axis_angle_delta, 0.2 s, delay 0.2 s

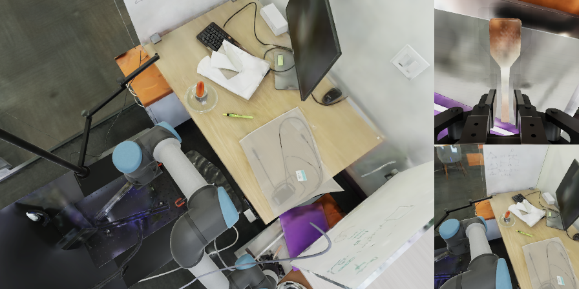R 249 -688 -105, 52 13 -85, -26 97 0, 17. Camera 104 -432 1309, 19 24 -95, 79 -61 0

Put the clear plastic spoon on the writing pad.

position: 0.0 -0.1 -0.6; rotation: -0.26 -0.77 -0.58 0.2; gripper: 0.0
